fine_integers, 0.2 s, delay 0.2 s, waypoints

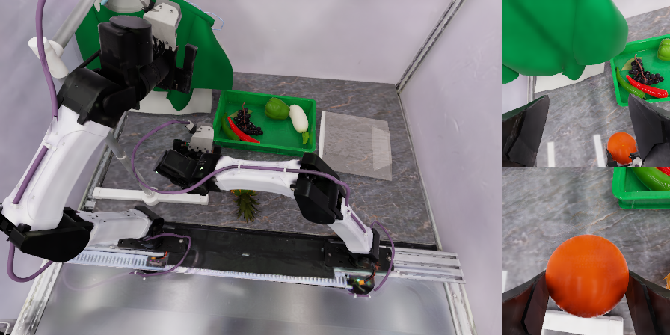R 225 203 132, 85 19 -49, 8 -97 -23, 76. L 300 229 415, 94 -6 -35, -14 -97 -20, 84. Camera -184 13 837, 49 2 -87, 8 -100 2
22549,20348,13199,-25229,666,-14232,7612,29952,22922,41509,-24883,3471,-17453,8420

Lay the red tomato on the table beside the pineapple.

22068,18903,5799,-26185,1139,-15085,3579,29977,22933,41446,-24899,3478,-17564,8420
